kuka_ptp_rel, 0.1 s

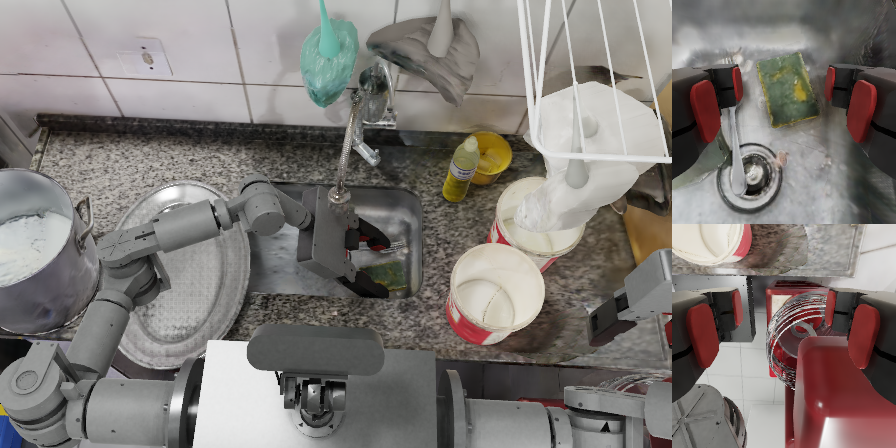R joints -71 -47 140 -92 -12 -133 -128, 174 -506 348, -2 -2 -100, 1 -100 2, 106. L joints 16 95 -7 -63 -89 58 28, 429 -110 -65, -2 -59 -81, -100 5 -2, 106. Camera -129 -34 1334, 43 2 -90, 6 -100 0

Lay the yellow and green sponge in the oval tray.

L: PTP_REL {A1 0.34, A2 0.04, A3 0.25, A4 -0.16, A5 0.33, A6 -0.35, A7 -0.18}
